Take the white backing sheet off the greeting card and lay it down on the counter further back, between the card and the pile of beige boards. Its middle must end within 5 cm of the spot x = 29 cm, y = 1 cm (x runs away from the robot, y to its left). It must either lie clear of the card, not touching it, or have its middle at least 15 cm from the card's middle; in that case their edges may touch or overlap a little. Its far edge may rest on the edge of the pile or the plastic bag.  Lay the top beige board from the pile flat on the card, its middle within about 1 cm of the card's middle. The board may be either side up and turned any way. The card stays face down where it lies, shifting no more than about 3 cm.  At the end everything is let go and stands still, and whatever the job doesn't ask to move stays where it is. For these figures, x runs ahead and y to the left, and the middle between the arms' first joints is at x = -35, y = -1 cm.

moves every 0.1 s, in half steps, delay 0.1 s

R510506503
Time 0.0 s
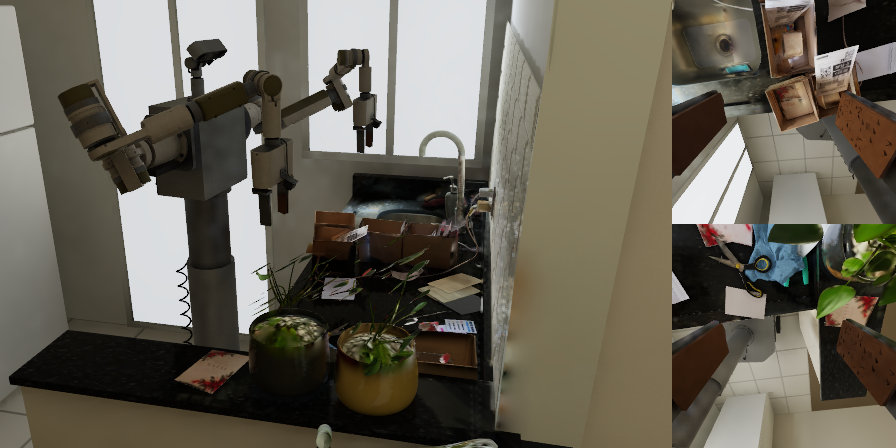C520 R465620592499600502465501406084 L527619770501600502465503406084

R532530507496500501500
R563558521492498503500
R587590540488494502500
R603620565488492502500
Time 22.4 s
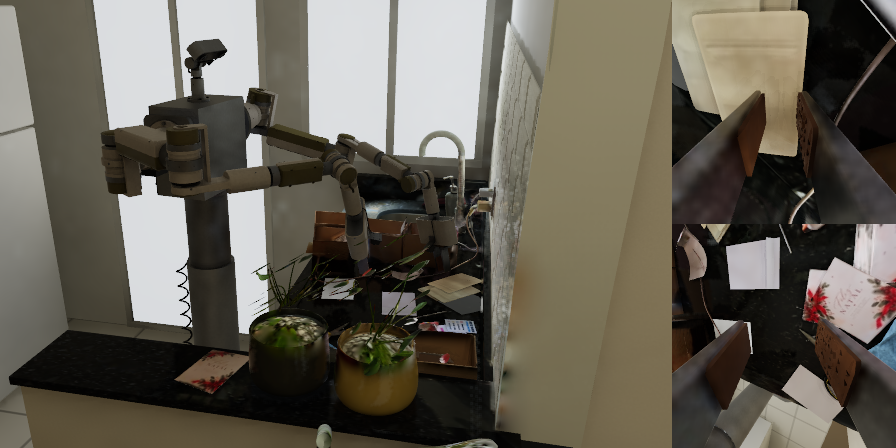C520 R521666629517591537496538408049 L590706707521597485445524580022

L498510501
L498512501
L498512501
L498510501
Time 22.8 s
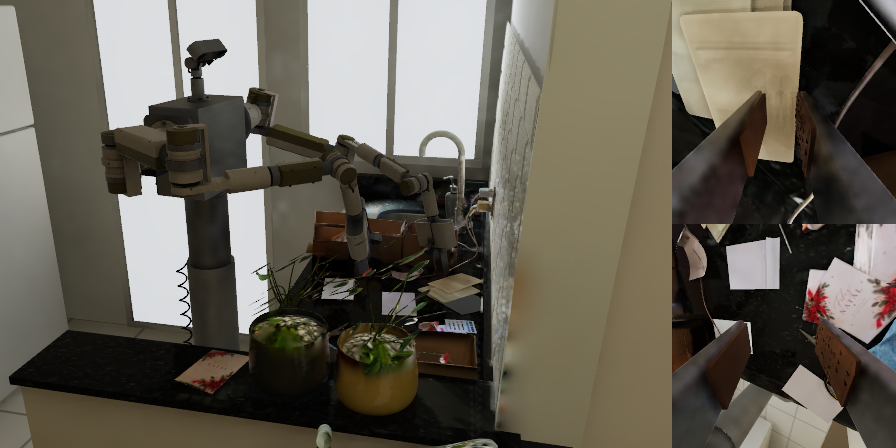C520 R521666629517591537496538408049 L589708708521597485445524580021

L498508501
L498508501
L500508500
L498506501
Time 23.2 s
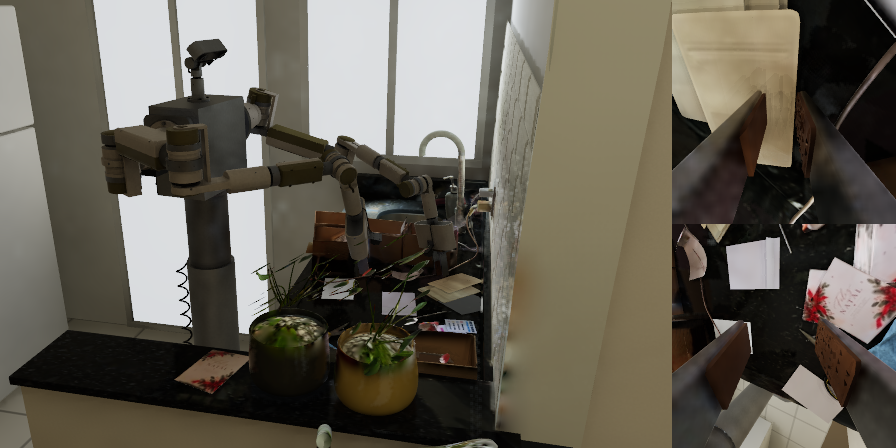C520 R521666629517591537496538408049 L589710708521597485445524580021

L498504501
L500506500
L501506502
L498506501
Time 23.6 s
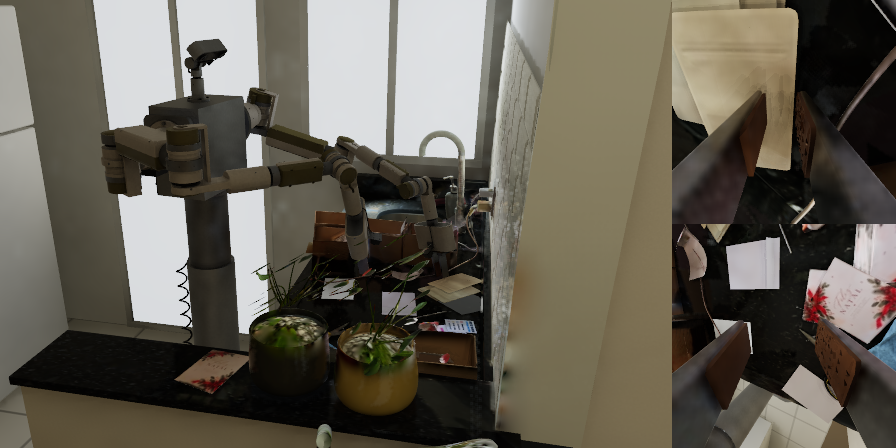C520 R521666629517591537496538408049 L589711708521597485445524580021

L498506501
L500504500
L500504500
L498506501
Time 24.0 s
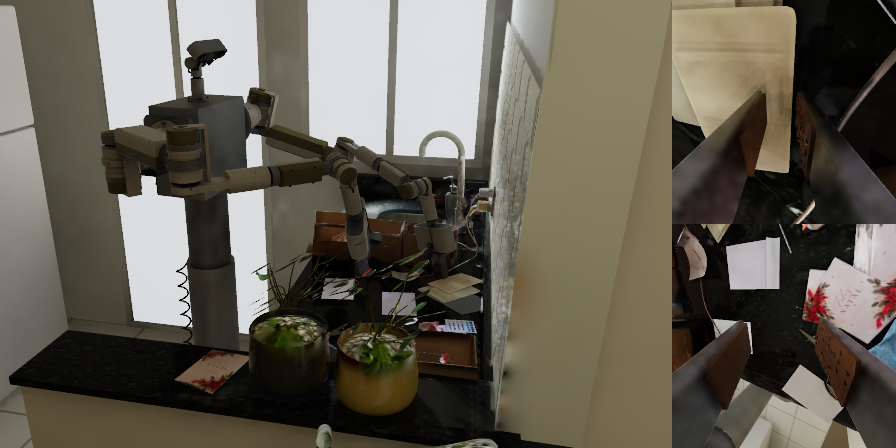C520 R521666629517591537496538408049 L589712708521597485445524580021

L498506501
L500506500
L501504502
hold
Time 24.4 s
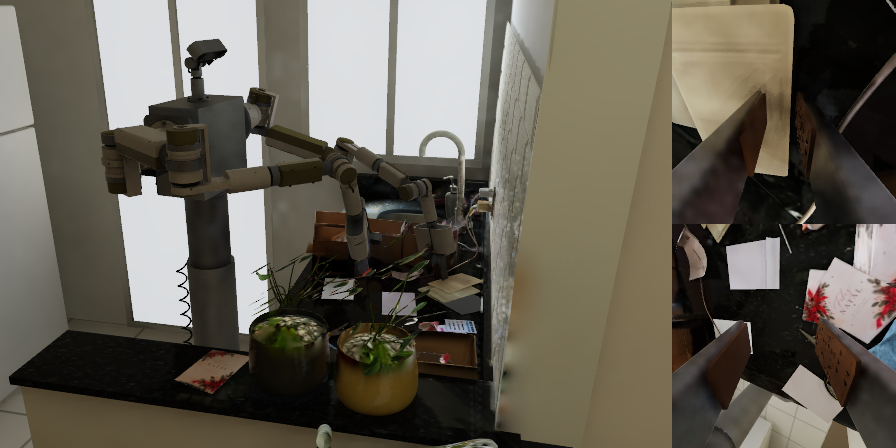C520 R521666629517591537496538408049 L589713708521597485445524580021

hold
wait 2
L500500500500500500479
L500500500500500500479
L500500500500500500492
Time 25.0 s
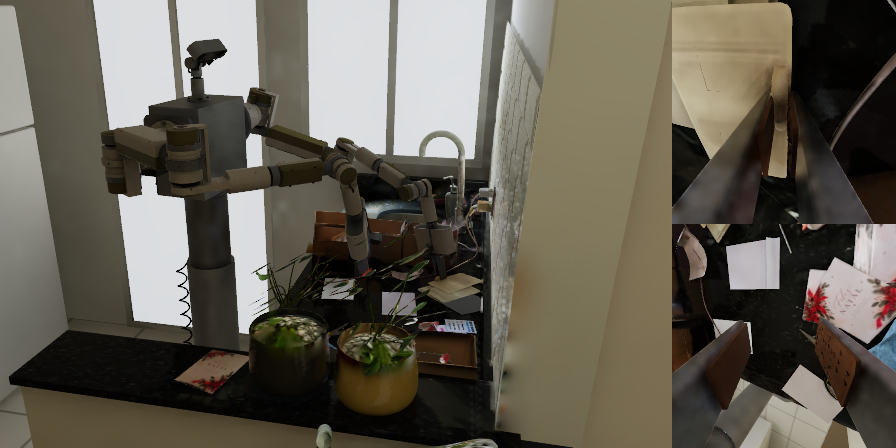C520 R521666629517591537496538408049 L589713708521597485445524580009

L500500500500500500492
L499500498500500500492
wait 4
L500488500
L497476499
L497474499
L499470498
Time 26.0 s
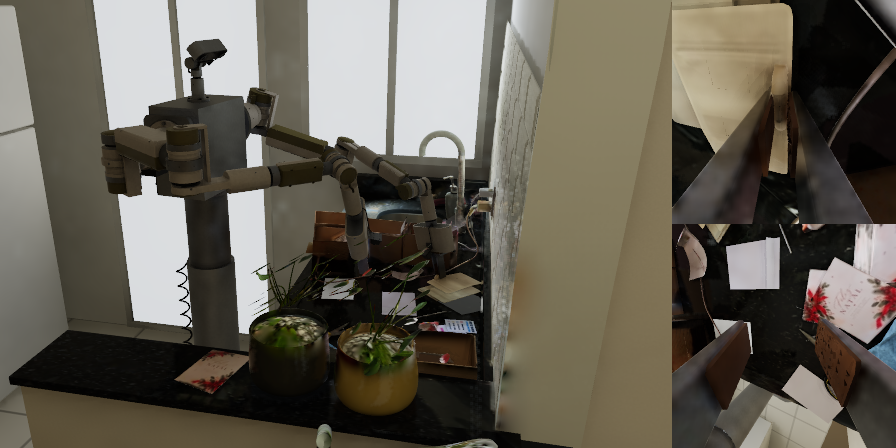C520 R521666629517591537496538408049 L588711708521597485445524580009

L499470496
L499472498
L499476498
L497476499
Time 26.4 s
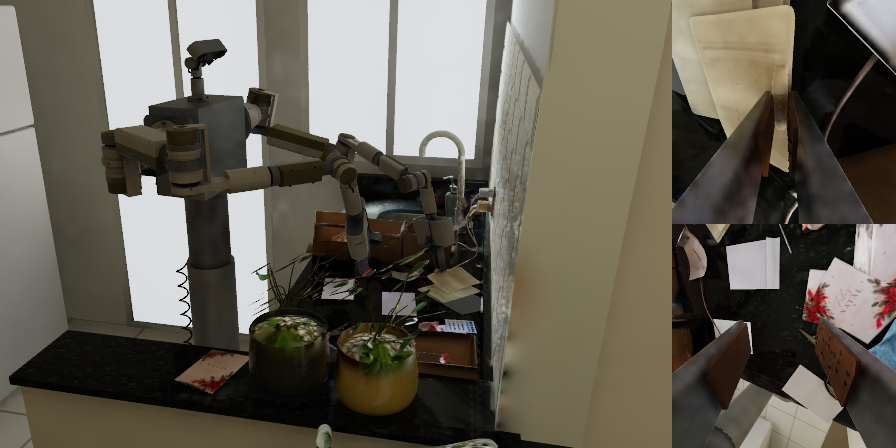C520 R521666629517591537496538408049 L588705708521597485445524580009

L497474499
L499472498
L499470498
L499470496
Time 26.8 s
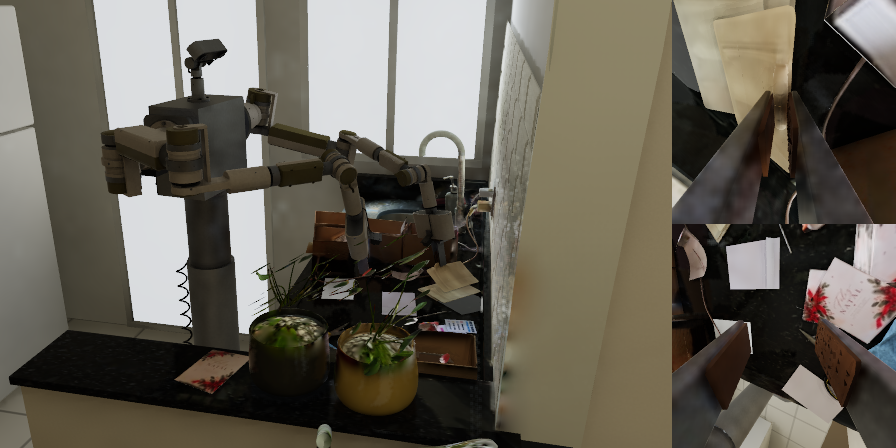C520 R521666629517591537496538408049 L588700707521597486445524580009

L499470498
L499476498
L499476498
L497474497
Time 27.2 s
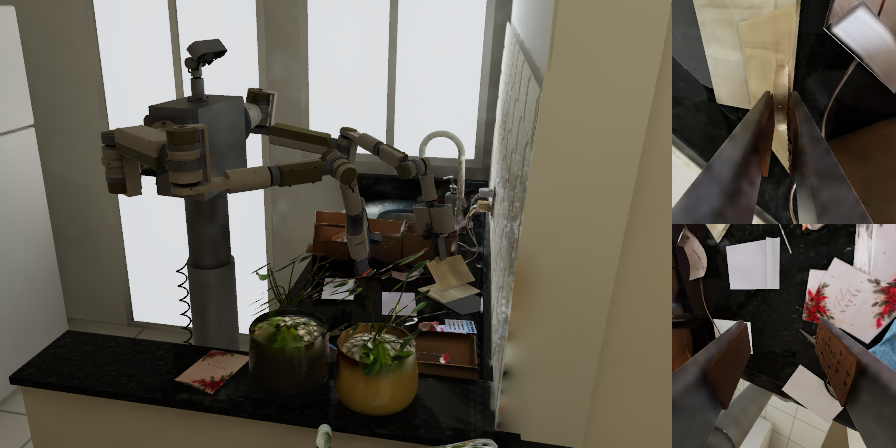C520 R521666629517591537496538408049 L587694707521597485445524580009

L497472497
L499470498
L499470498
L499470498
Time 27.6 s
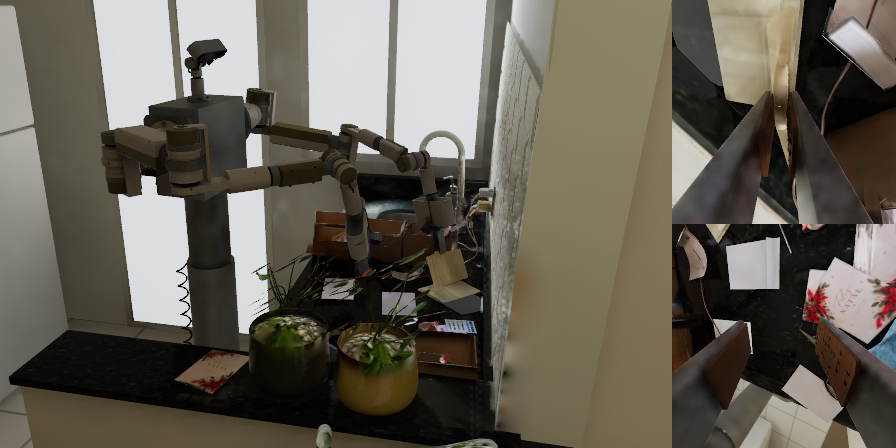C520 R521666629517591537496538408049 L587689706521597485445524580009

L499476498
L500488500
hold
hold
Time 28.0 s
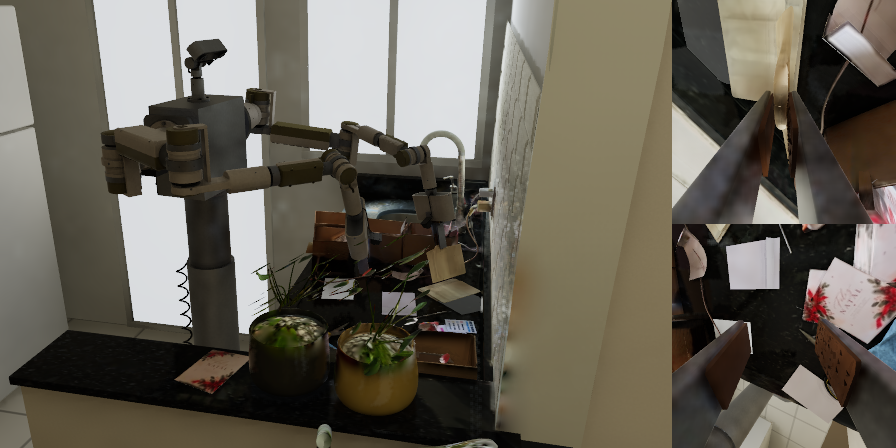C520 R521666629517591537496538408049 L587685706521597485445524580009

hold
hold
hold
hold
hold
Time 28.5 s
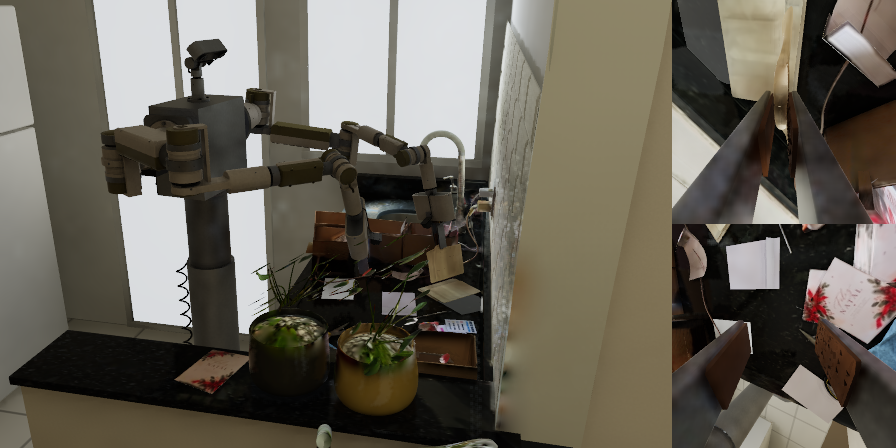C520 R521666629517591537496538408049 L587685706521597485445524580009

hold
hold
L494490496
L491478493500498500492
L490474491500496500492
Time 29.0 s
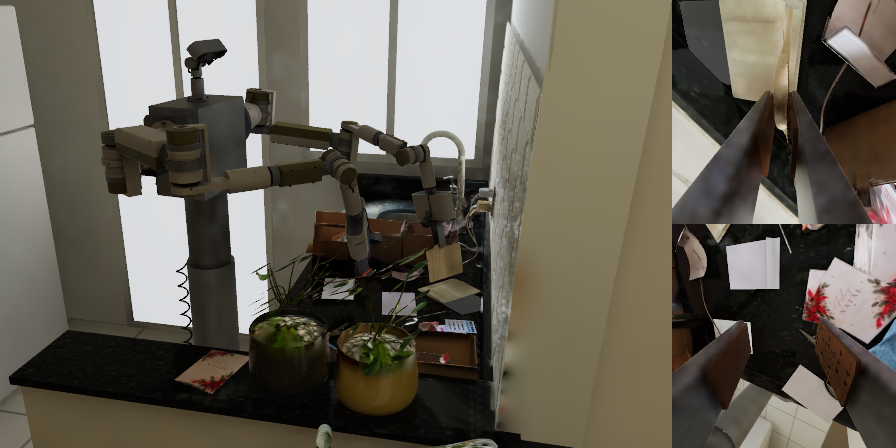C520 R521666629517591537496538408049 L586683705521597486444524580009

L490476491500494500492
L488476492
L488474492500496500492
L490474491
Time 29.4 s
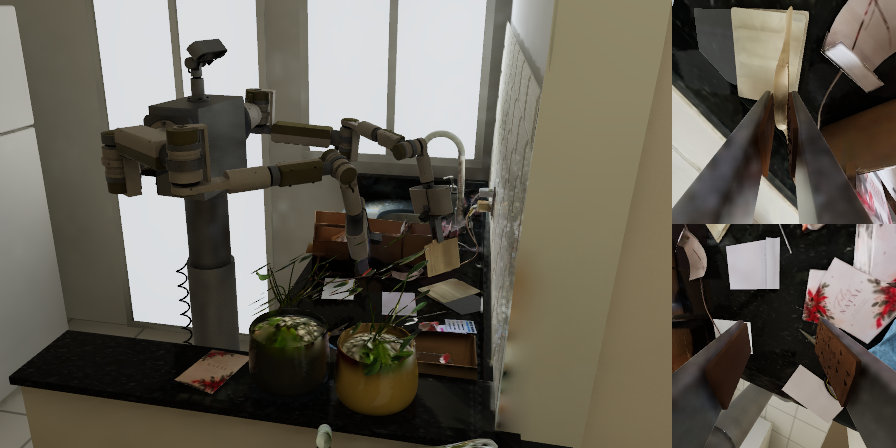C520 R521666629517591537496538408049 L584678704521597486441524577009

L493482494
L488484492500494500492
L481484490500490500492
L481484488499490498492
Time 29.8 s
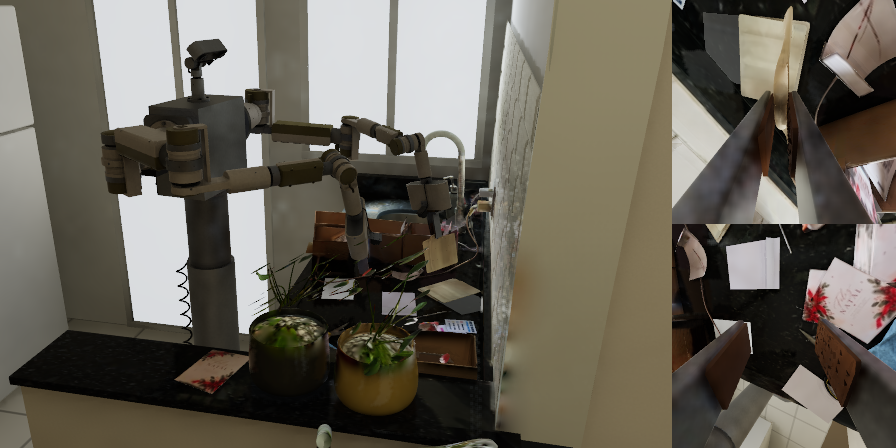C520 R521666629517591537496538408049 L581674702521597487438524575009

L481484488499490498492
L481486490500492500492
L481490490500490500492
L477494489500484500492
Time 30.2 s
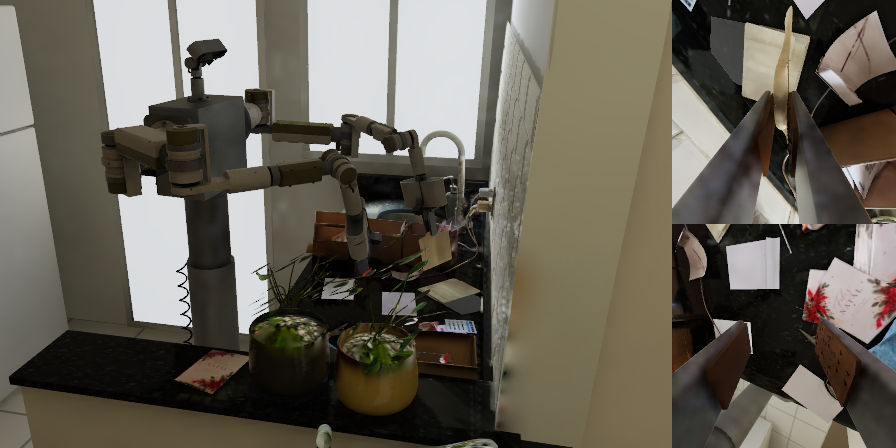C520 R521666629517591537496538408049 L577671700523597489432524570009

L474494488500484500492
L476492487499484498492
L483494489499490498492
L482498492500490500492
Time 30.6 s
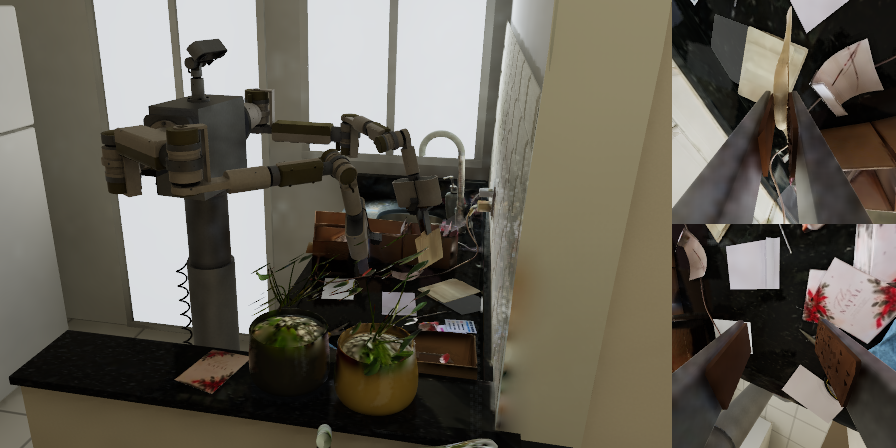C520 R521666629517591537496538408049 L572670698525597491425525561009

L476500492500486500492
L472502487500486500492
L474500486500486500492
L476500487499488498492
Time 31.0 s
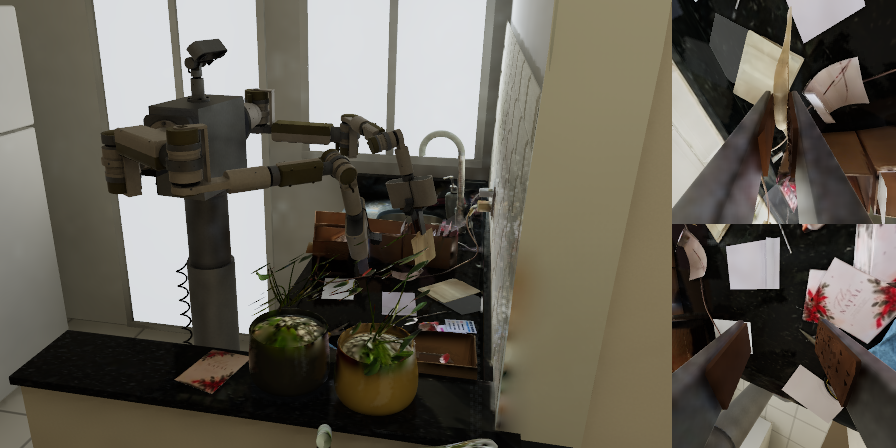C520 R521666629517591537496538408049 L568669696526596494419525553009

L475500490499488498492
L473502491500486500492
L472502489500486500492
L474502486500486500492
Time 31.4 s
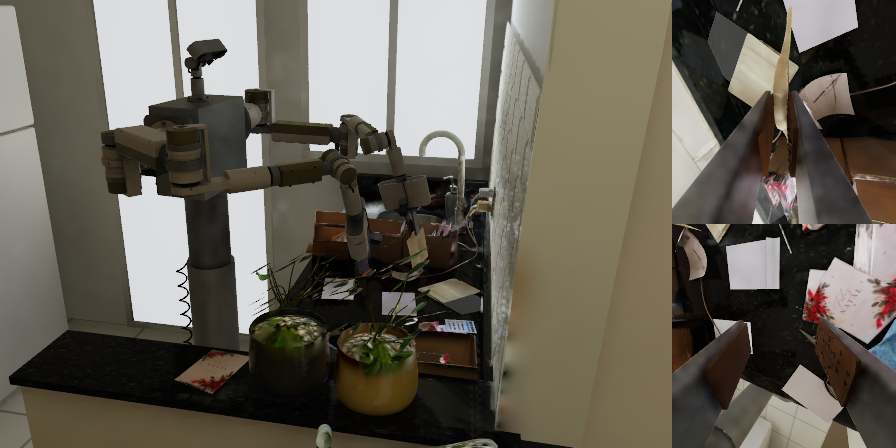C520 R521666629517591537496538408049 L563669694527596496414526544009

L474502488499486498492
L472502489499486498492
L472504489500486500492
L472504489500486500492
